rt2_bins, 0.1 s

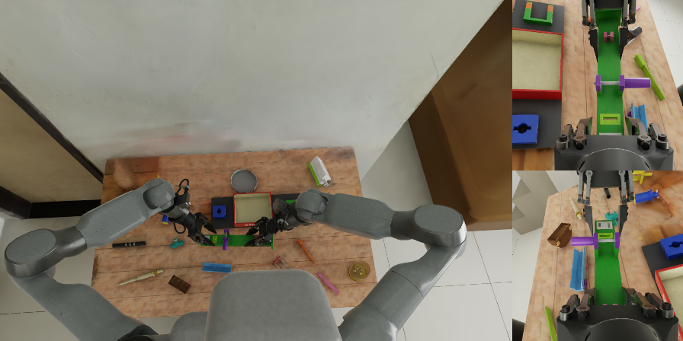R 344 1 109, -16 67 -72, 96 -8 -28, 40. L 356 120 109, -27 -54 -80, -96 6 28, 52. Camera 48 -18 1272, 44 -2 -90, -4 -100 0

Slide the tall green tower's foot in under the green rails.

0 128 128 128 128 128 128 255 128 127 126 128 128 128 111
